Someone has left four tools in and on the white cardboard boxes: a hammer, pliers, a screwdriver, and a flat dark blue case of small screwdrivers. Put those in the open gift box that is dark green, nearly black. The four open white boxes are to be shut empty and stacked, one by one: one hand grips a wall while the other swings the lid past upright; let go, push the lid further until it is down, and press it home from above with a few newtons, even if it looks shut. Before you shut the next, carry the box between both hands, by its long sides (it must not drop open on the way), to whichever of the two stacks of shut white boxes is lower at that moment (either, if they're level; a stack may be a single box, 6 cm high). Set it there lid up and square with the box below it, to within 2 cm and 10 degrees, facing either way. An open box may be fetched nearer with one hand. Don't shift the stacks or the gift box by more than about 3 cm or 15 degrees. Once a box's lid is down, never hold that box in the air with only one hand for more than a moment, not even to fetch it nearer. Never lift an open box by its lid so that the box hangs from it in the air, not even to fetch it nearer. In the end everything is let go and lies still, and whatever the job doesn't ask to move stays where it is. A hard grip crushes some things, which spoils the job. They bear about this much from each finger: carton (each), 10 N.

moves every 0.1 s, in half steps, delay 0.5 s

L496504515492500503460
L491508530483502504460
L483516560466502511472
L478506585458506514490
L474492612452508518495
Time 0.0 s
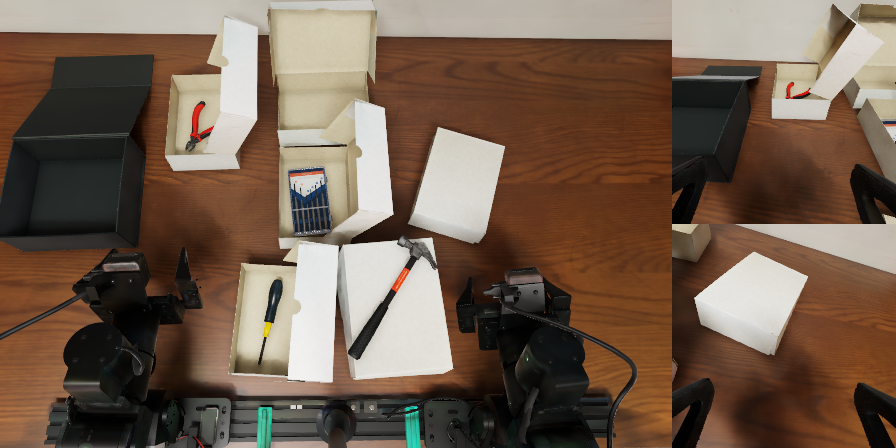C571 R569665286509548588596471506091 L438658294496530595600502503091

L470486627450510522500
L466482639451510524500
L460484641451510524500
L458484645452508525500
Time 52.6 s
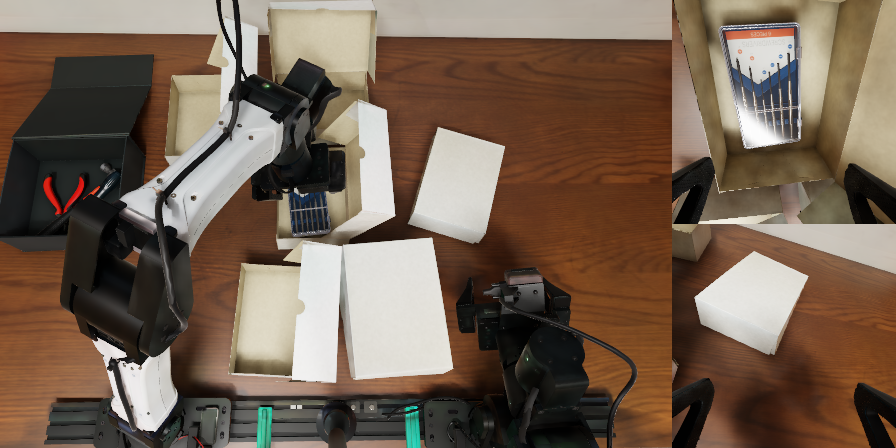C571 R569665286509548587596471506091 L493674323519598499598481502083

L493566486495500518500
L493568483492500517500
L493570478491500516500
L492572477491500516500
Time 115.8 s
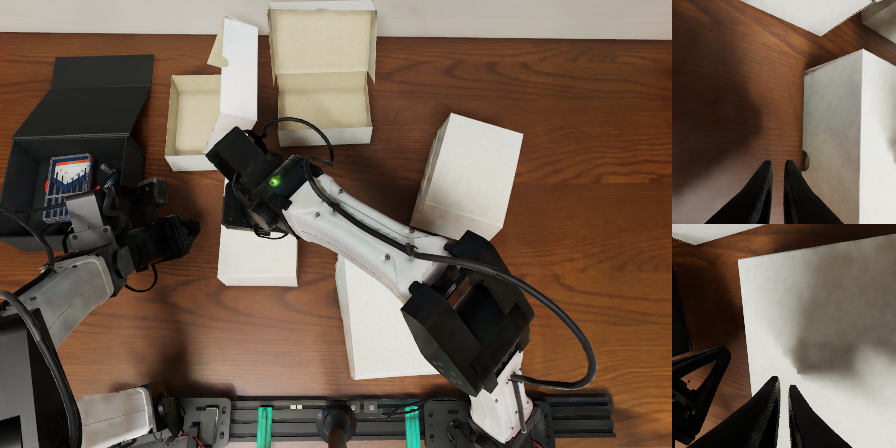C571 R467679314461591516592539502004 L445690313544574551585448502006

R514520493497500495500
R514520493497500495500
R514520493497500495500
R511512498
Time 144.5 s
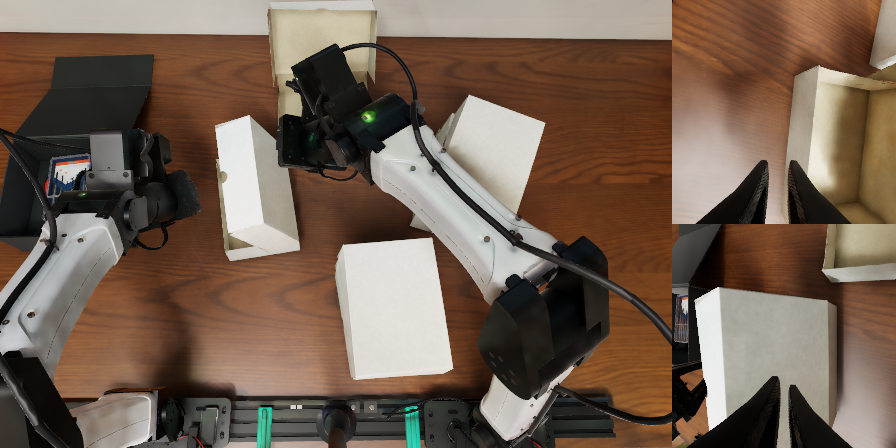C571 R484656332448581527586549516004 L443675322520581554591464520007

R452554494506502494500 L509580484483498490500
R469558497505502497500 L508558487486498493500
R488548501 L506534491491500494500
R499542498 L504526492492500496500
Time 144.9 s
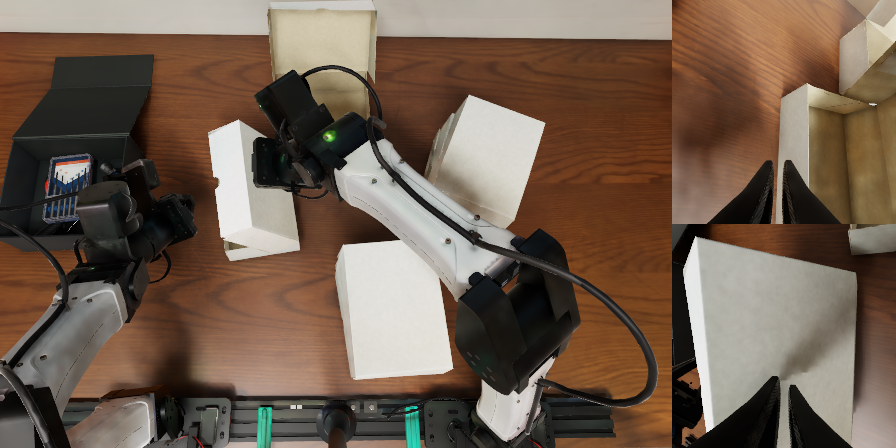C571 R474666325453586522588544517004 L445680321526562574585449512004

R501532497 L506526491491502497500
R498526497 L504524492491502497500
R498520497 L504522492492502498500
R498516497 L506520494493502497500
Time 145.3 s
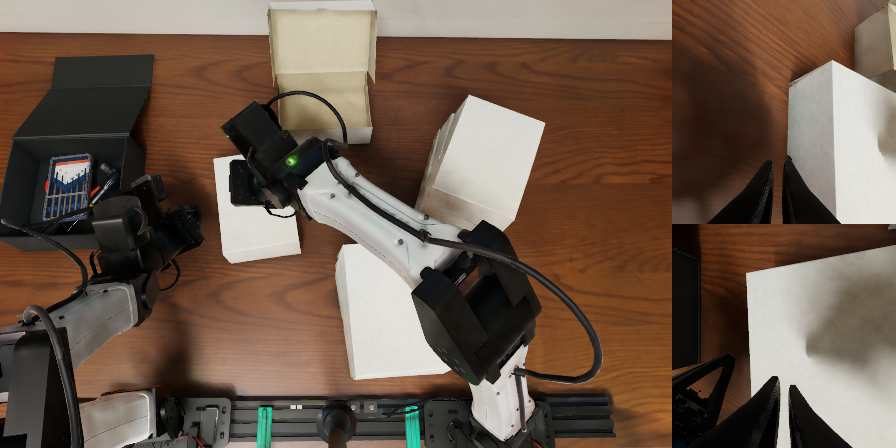C571 R468675324455586524589541518004 L445687320527564572584447516004

R496510498 L504516495493502497500
R496506498 L505510497
R496502498 L502502499
R496502498
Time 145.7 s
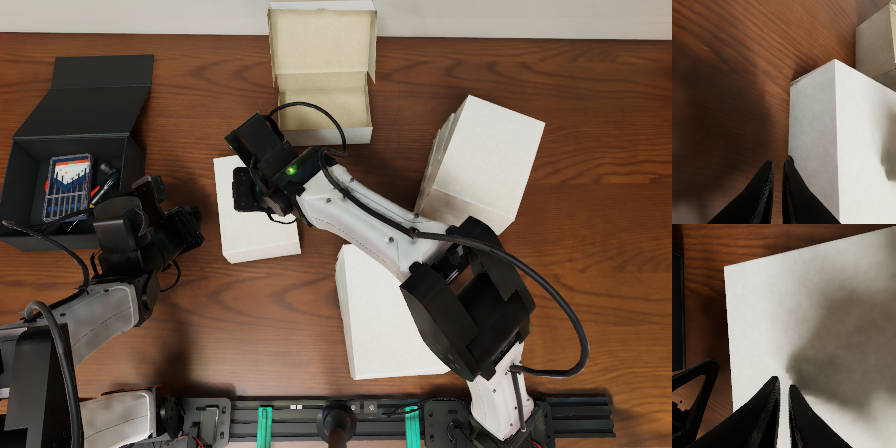C571 R468680324456587524590540517004 L445688320527564572583447516004

R496502498
R496502498
R498502497 L499498503
R498502497 L498498504
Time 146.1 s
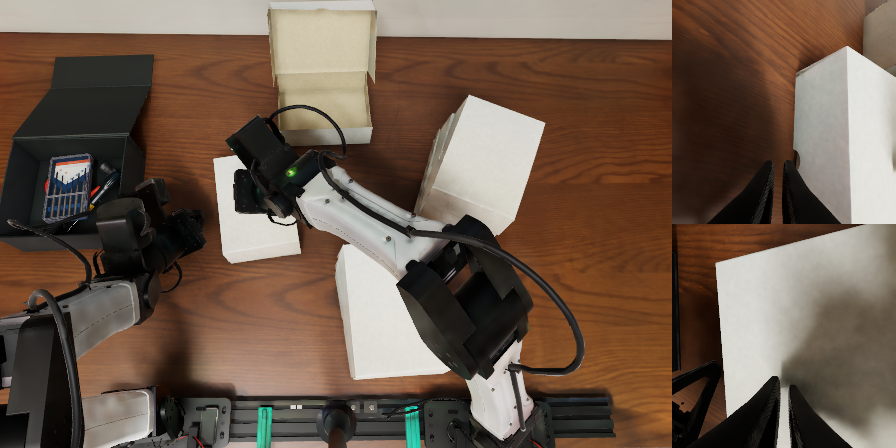C571 R468682324457587524590540517004 L445690319528566570583447517004

R498502497 L498498504
R498502497 L498498504
R498502497 L499498503
R498502497 L501496504
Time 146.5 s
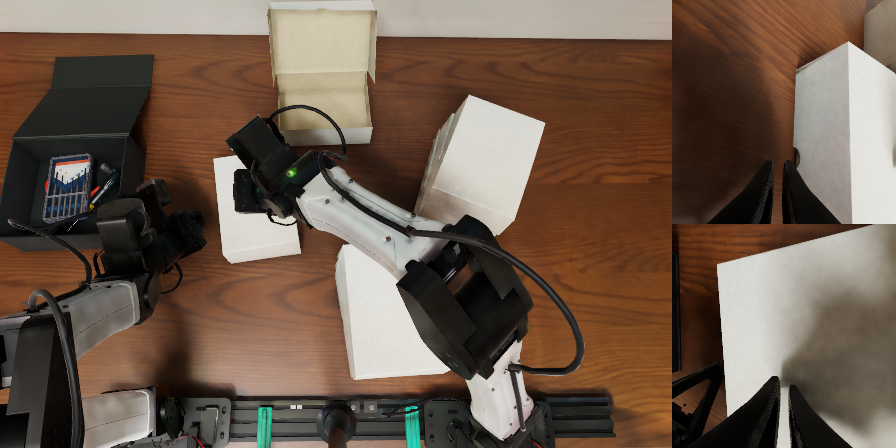C571 R468682324456586525590541517004 L446691319529566569583447517004

R498502497 L498498504
R498502497 L498496504
R499502496 L499498503
R499502496 L501496504
R498502497 L498496504
R499502496 L498496504
R499502496
R498502497
R499502496
R506484498
R512470499
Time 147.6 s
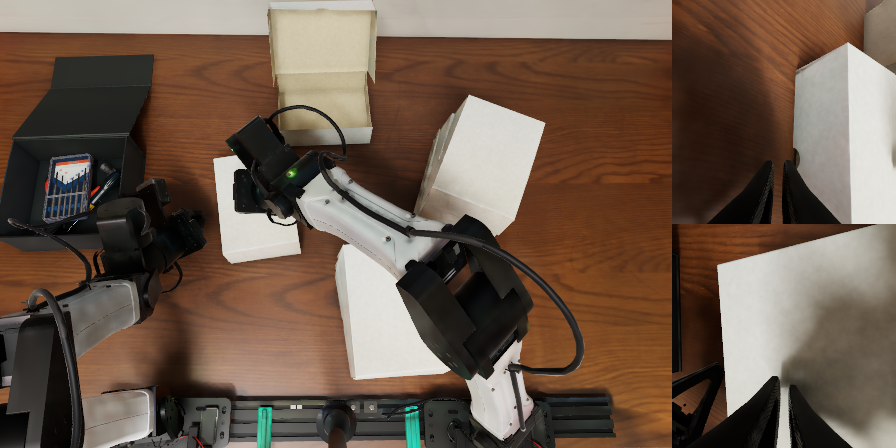C571 R468682324456586525590541517004 L446690319529566569583447517004

R558460507498500508500
R602452515496502515500
R635460522497502521500
R642468535502502525500
R594506521505496521500 L501500502
R549540508505492514500 L501502502501504502500
R502538496504490509500 L509502503
R481536493502490506500 L519504504
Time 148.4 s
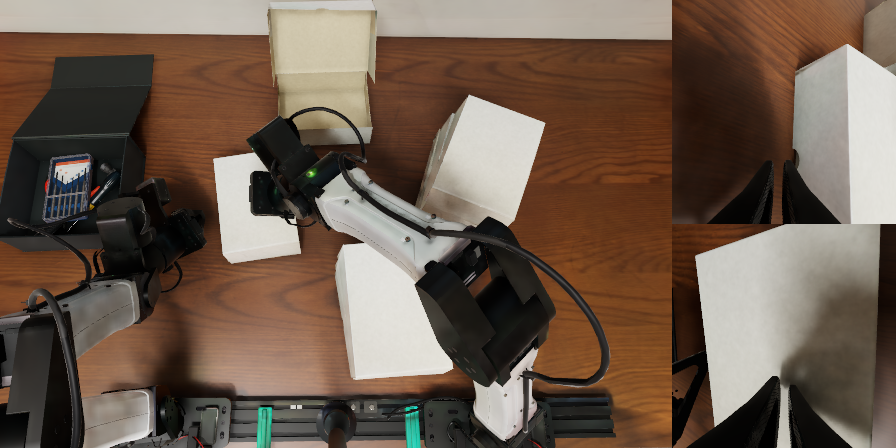C571 R481682325454586523589545513004 L446690319529566569583447517004

R471522493499492503500 L531504506
R463506491499494503500 L536502507
R463492496 L529502507
R467484505 L520502508499494498500
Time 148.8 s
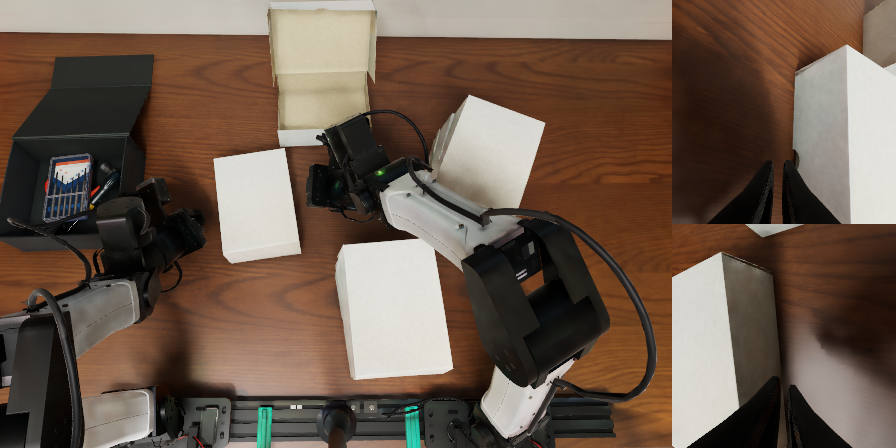C571 R493687328448581525585551512004 L446690319529566569583447516004

R480482513 L507502507500494500500
R486478519505502504500 L502504503
R486476519506500506500 L502502503
R486476519506500506500 L503502501
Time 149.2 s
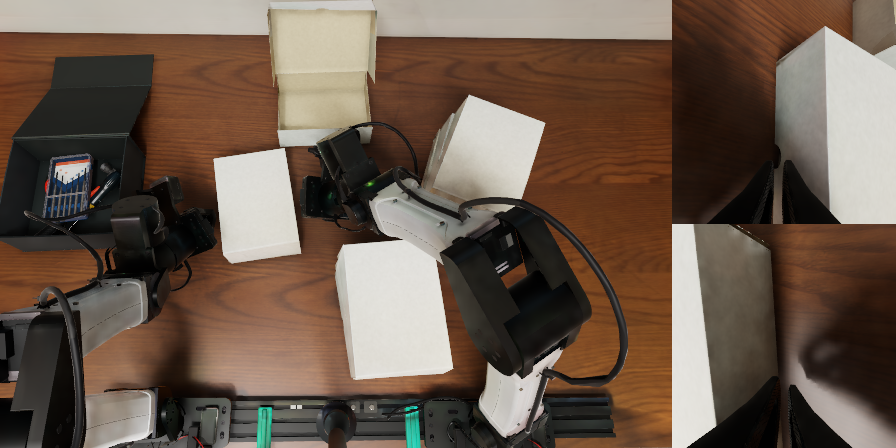C571 R489692325447582522585551514004 L452690320532566568584447513004

R486476519505500504500 L503504501
R486478519505500504500 L503502501
R487478516505500504500 L503504501
R490484509 L506502498
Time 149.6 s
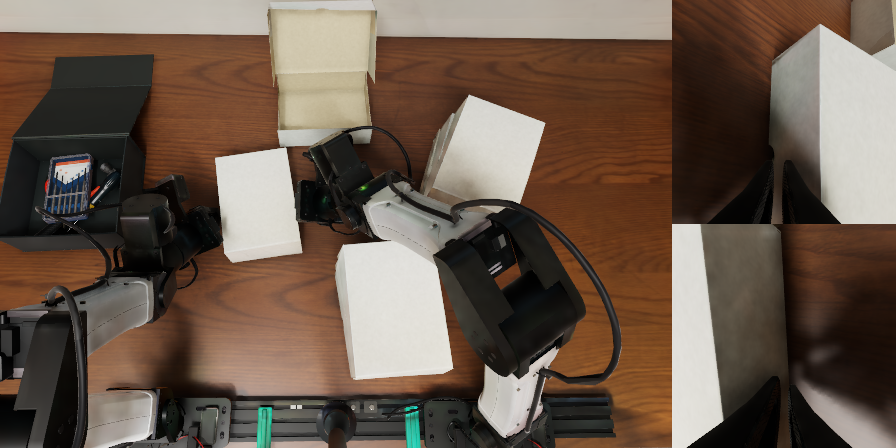C571 R488693324447582522585551513004 L452690320530566569584447514004

R492490503 L508502497
R494492502 L508502497
R494494499 L508502497
R494494499 L508502497
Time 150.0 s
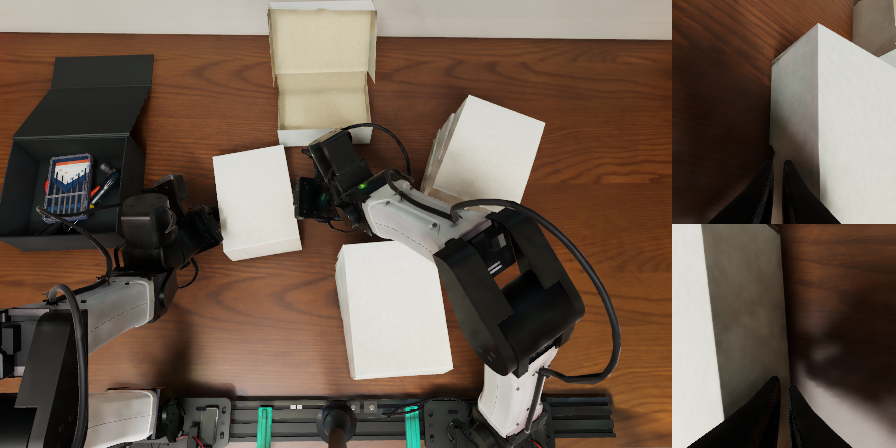C571 R488692326447581523585551513004 L452690321528566569584448515004

R496496498 L508502497
R496496498 L508502497
R496496498 L508502497
R496496498 L508500497
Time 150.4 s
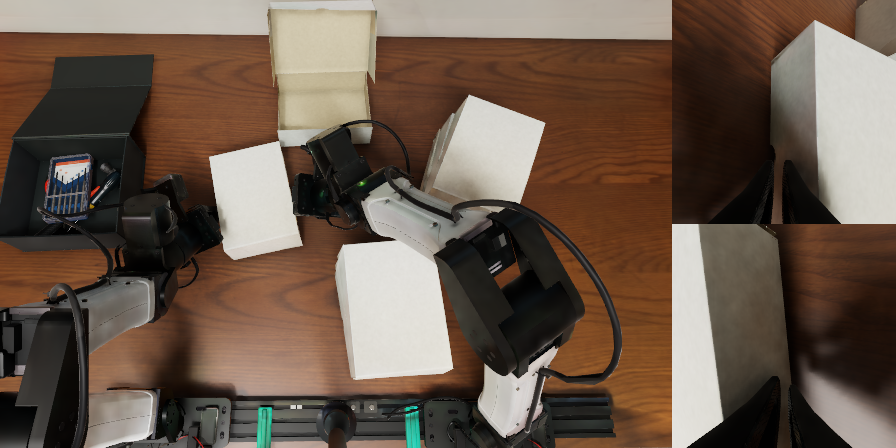C571 R487691327447581525585551514004 L452691321527566570584448516004

R496496498 L507500496
R496496498 L508500497
R496496498 L508500497
R496496498 L508500497
R496496498 L507500496
R496496498 L507500496
R496498498 L507500496
R496498498 L507500496
R496482498 L505484497
R499466498 L505470497
R506434501 L513436501
R513404508505502504500 L518400517508504497500
R530368519511506505500 L531362539516506499500
R541350525514510507500 L542344551521508498500
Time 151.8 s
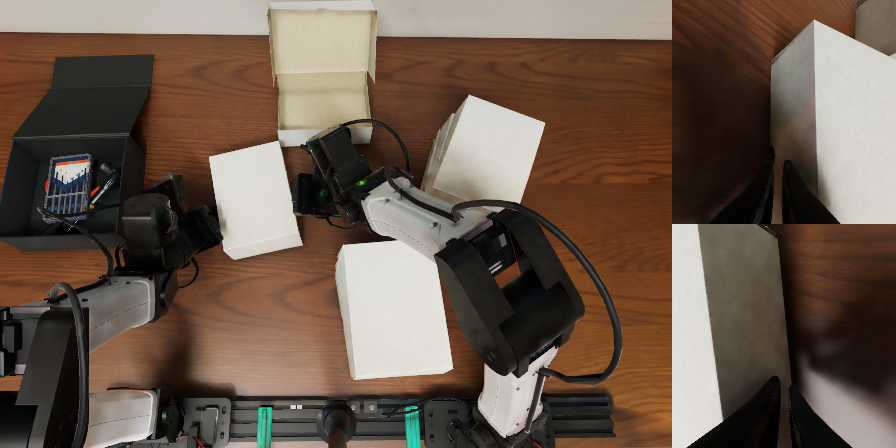C571 R487691327447581524585551513004 L452691321527567569584448517004

R557352524513512505500 L557344553519510497500
R565360521511512505500 L565348553518510498500
R574372517509512503500 L574354552516510499500
R578378515509510503500 L578356551516510499500
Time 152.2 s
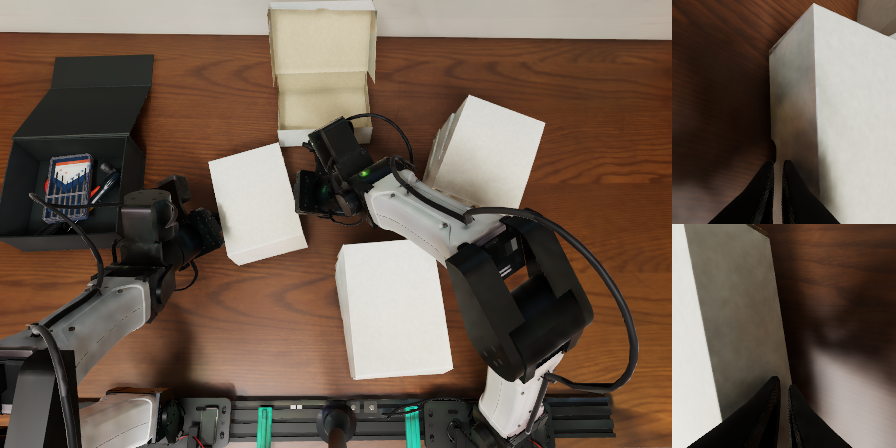C571 R489685325449583520586551510004 L454686317530572562584449518004

R586388512509510503500 L584368549513510498500
R588396508509510503500 L589382549511510498500
R593406505508510502500 L596394546509510499500
R598412502508510502500 L600398544509510499500
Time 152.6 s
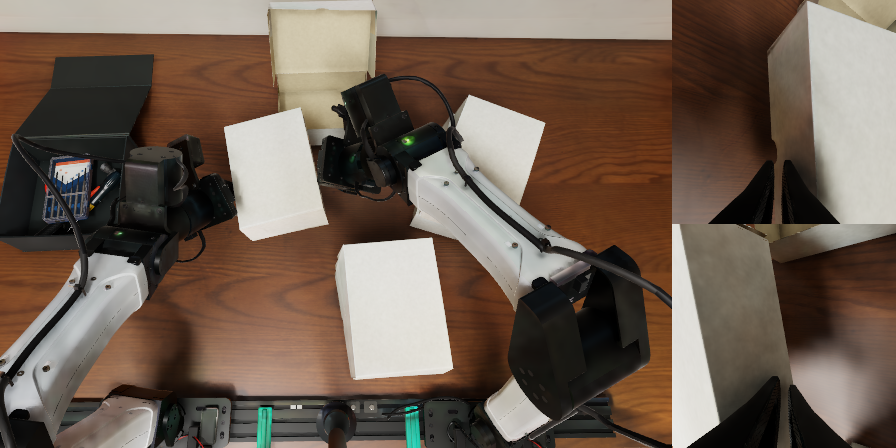C571 R502661330450583527586551501004 L467664324537570561585448508004

R603424498508510502500 L606410539509512499500
R606436493508510502500 L611422536509512496500
R612456487507510500500 L619442530508512497500
R616472482507510500500 L625458524506514498500
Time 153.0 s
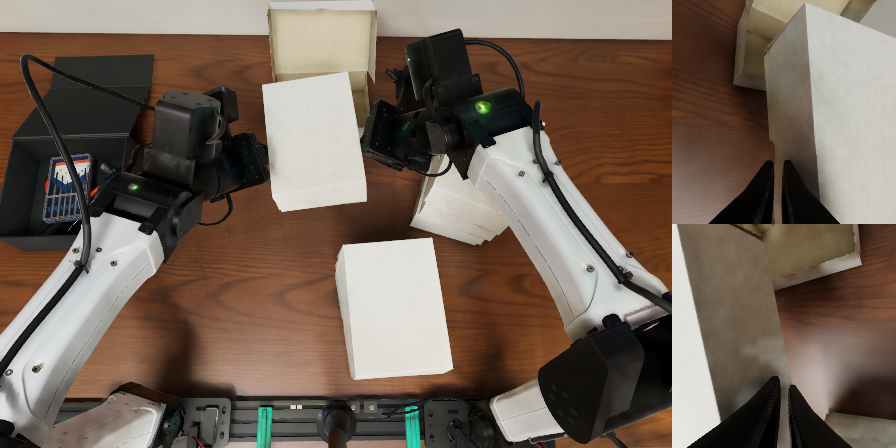C571 R519645332453582532585552492004 L483646330543569558585448499004

R618484478507510500500 L629472519506514498500
R619492473506508498500 L630478518506514498500
R616502468502508499500 L629482516506514498500
R615510466500508500500 L629482519506512498500
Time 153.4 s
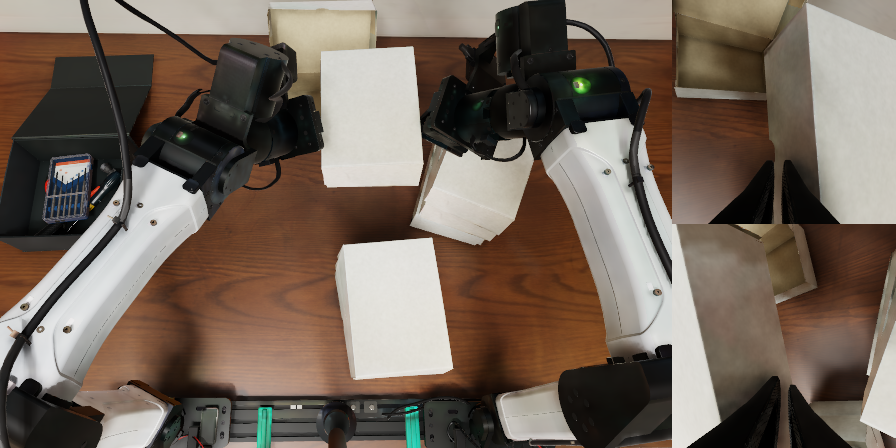C571 R536636333456582538584552484004 L500636335549568555585448490004

R595522469500504500500 L610488520506510498500
R579530473500502500500 L593496519508508497500
R545544477 L557510517507502500500
R524560479496496501500 L536518514507500500500
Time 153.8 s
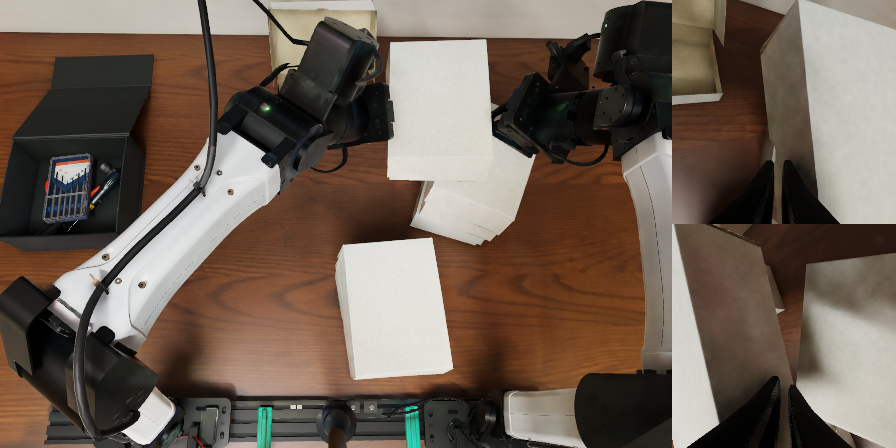C571 R562632331463580546581553473004 L526634337556568547582447478004

R508560483496494501500 L517512515509496499500
R498554482494496502500 L508506516508496497500
R492538481494494502500 L503506508504496499500
R490526482496494501500 L499510503
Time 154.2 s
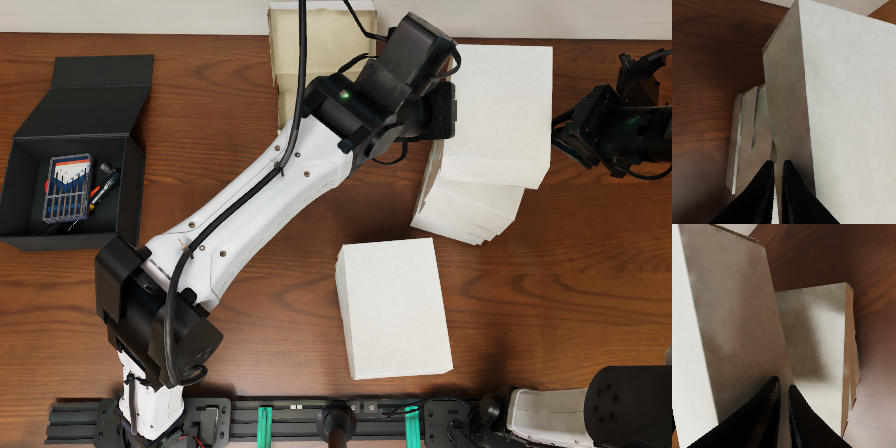C571 R577632329466580550579553469004 L542636338560568542580447472004

R492518484498494501500 L501508502
R492520484 L501508502
R492518484 L501508502
R490516482 L498508501
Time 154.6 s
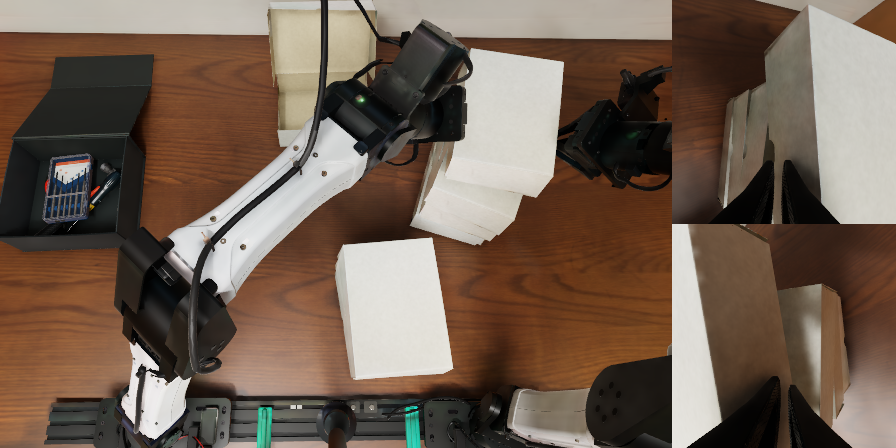C571 R580639329466580550579553468004 L545639339561567543579447471004

R491510487 L500504500
R494502492
R498498497
hold
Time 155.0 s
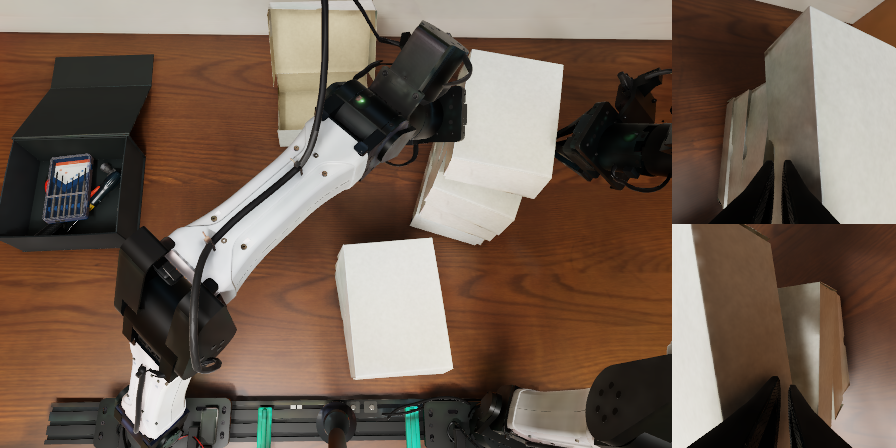C571 R580639329466580550579553469004 L546639339561567543579447471004

hold
hold
R499506498 L501502497
R498512497 L501508497
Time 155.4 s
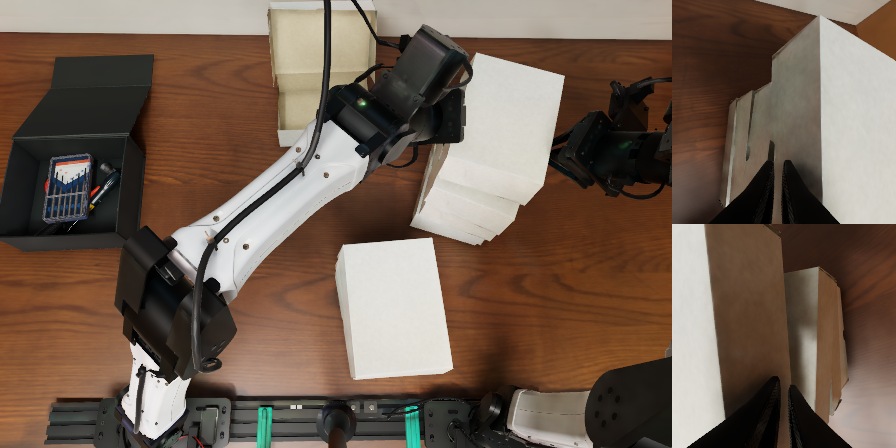C571 R579641327465580548579553470004 L545640340560567545580448471004

R497524492 L501516494
R498530489 L500520493
R499532491 L499518491
R499530496 L500512493
R499522498 L498502494
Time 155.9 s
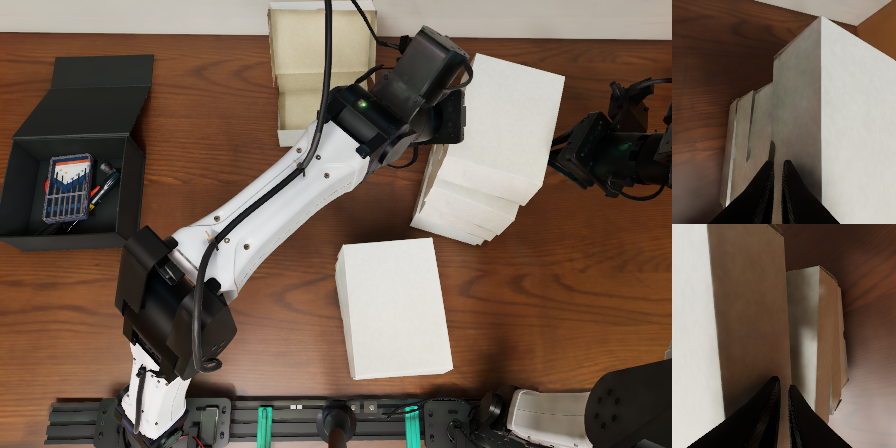C571 R579642327465580548579553470004 L545641340559567545580448472004

R497518499 L497502492
R497512499 L496500493
R497508499 L494500492
R497506499 L494500492
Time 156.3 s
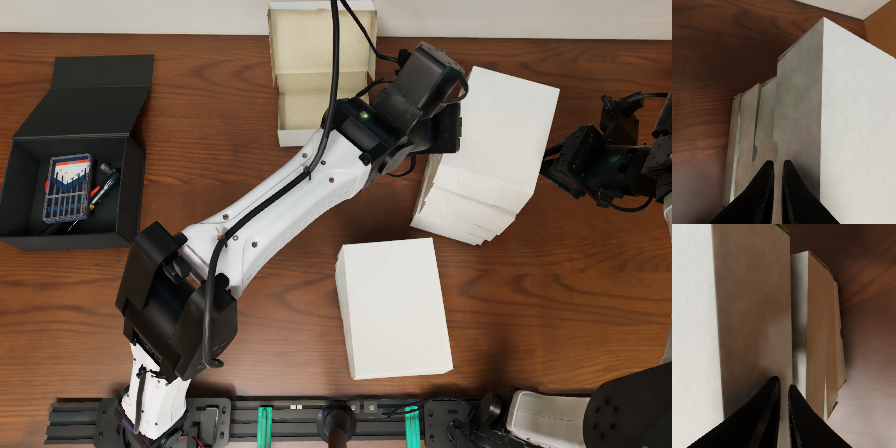C571 R579647325465580549579553470004 L546647340559567545581448472004

R497506499 L494500492
R497506499 L494500492
R497506499 L494500492
R497506499 L494500492
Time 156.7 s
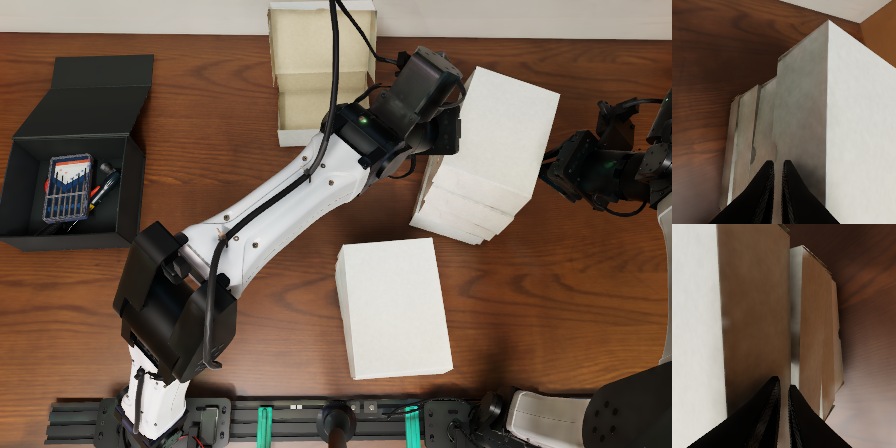C571 R579649325465580549579553470004 L546647340560566545580447471004

R497506499 L494500492
R517504493 L478500503
R537502487 L463500513500500500500
R551490482 L449488518
R560480486 L434472528
R557482498500504490500 L436458534506494501500
R549500505498504487500 L434454542508490502500
R540514502492506488500 L440456543511488502500
R540516502491508487500 L443458541511486502500
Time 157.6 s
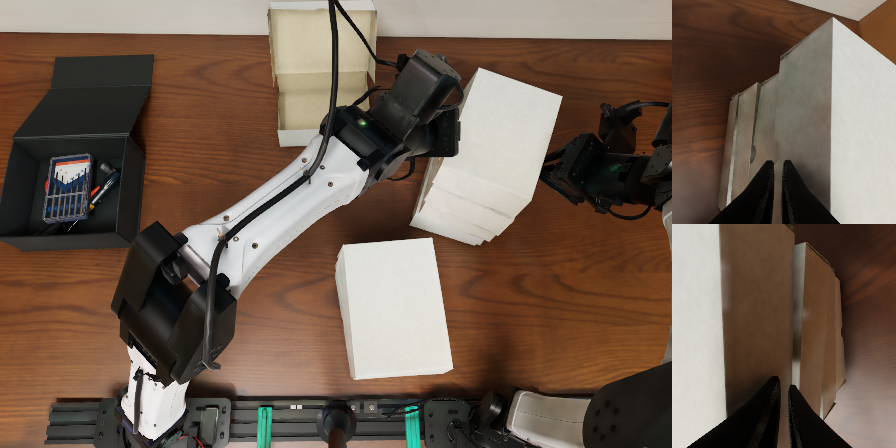C571 R579648323461578549578556472004 L546649338561566543579446470004

R543518502491510487500 L444460543512486504500
R543518502489510488500 L443460544512484504500
R539518500489508488500 L451464538511486502500
R528516498492506488500 L470474527508490502500
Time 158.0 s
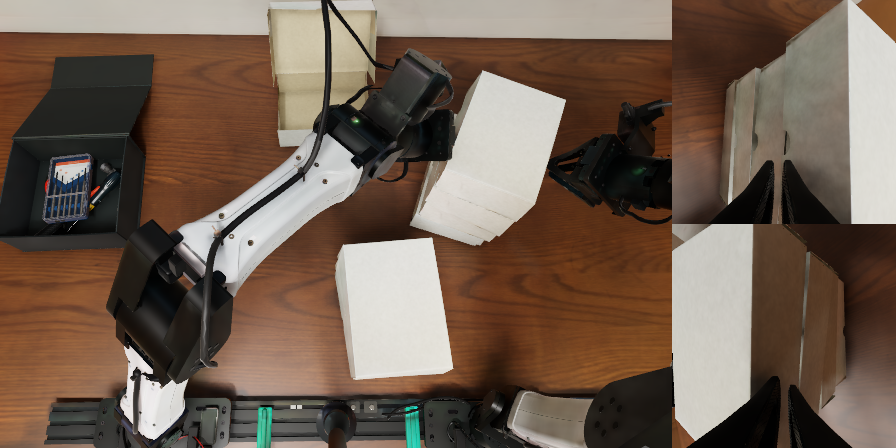C571 R581643322458575551577559476004 L546649337564567537577444468004

R519510497495504489500 L487492513505494504500
R512506497497504492500 L496502505
R507502500 L501500504
hold
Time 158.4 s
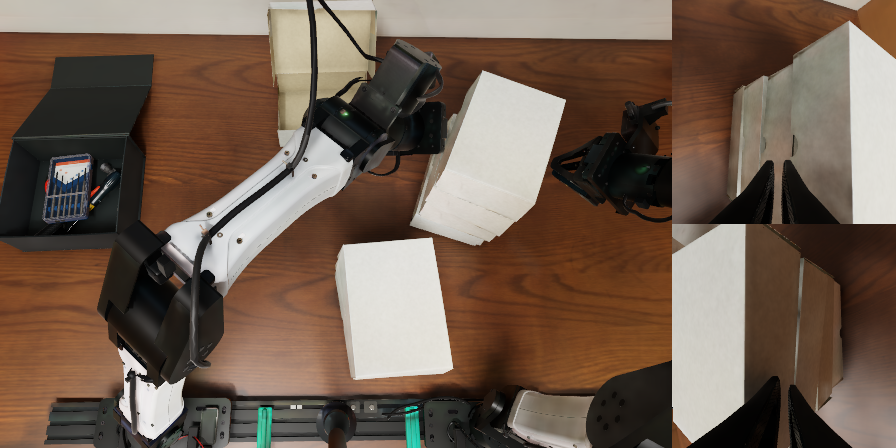C571 R583644323459576550577558475004 L541646339563566540578445469004

L506500501
L506500501
L506500501
L504500499
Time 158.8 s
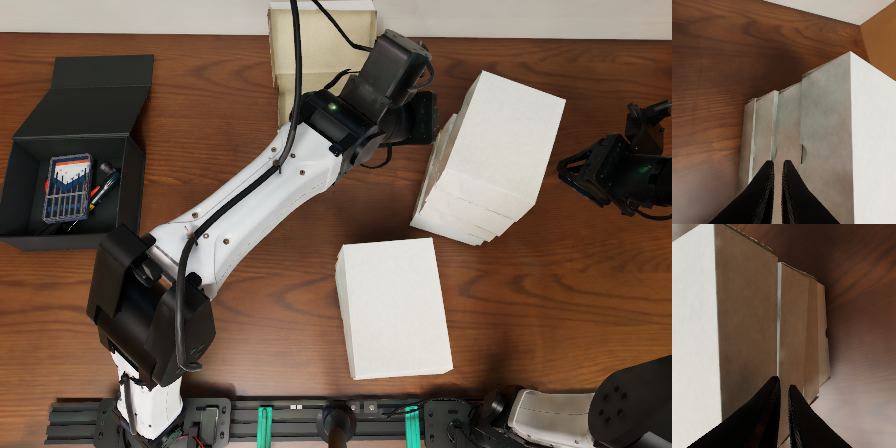C571 R586646322463579549579554471004 L538644342561566544579447470004

L504504499
L504504499
L503504501
L502506499
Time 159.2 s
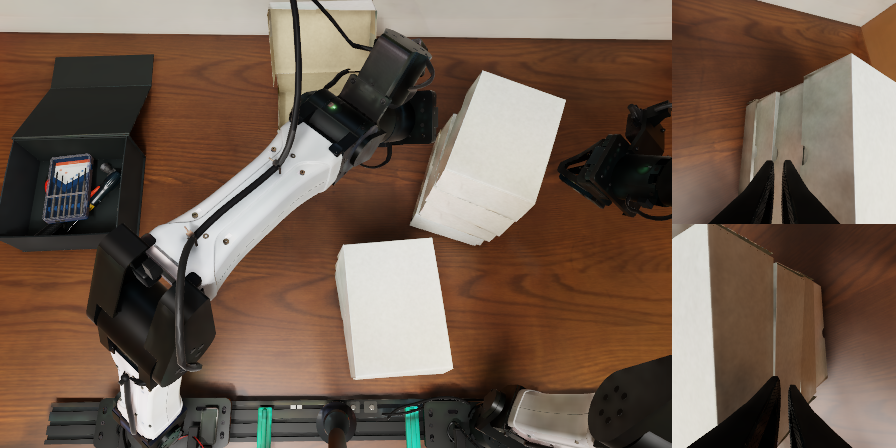C571 R587646322464580548580553471004 L538644342560566545580447470004

L502510499
L502510499
L500510500
L500510500
L500510500
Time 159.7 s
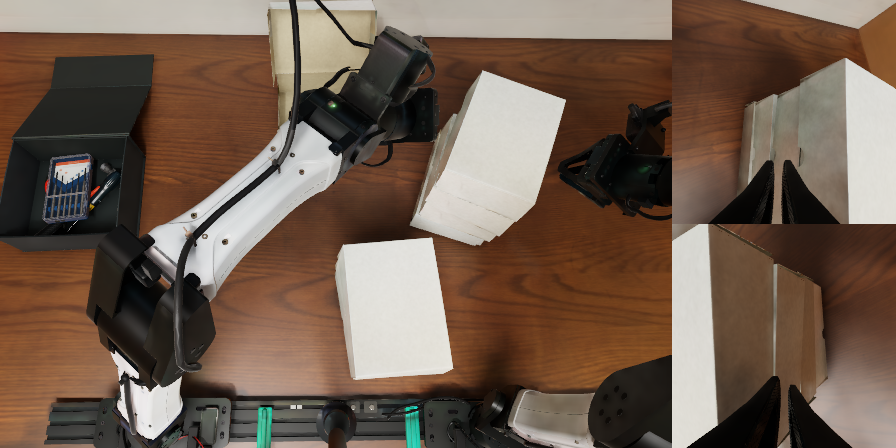C571 R587646322465580549579553471004 L538643342561565545579447470004

R503480498502496499500 L491502504494498499540
R509460496503494498500 L480496509492494498540
R498432494509484489500 L459494518482480495520
R487420492514474481500 L443492529476468490500
R440434483519462470500 L429508534464452486500
R401450475524454464500 L426520533457440483500
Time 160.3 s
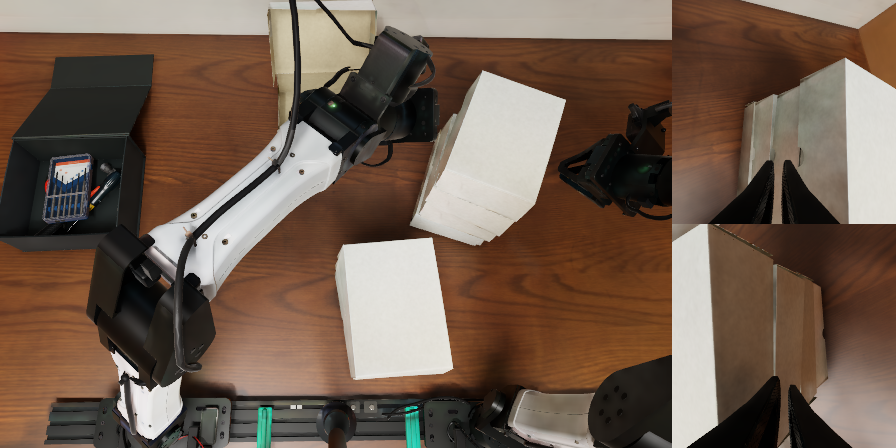C571 R587646322465580549579553470004 L538643342561565545579447470014

R362472463525450459500 L429528531453434481500
R350496454522452458500 L429536531451430480500
R350518449517456457500 L426542533449428481500
R358526451514460457500 L423544535449426481500
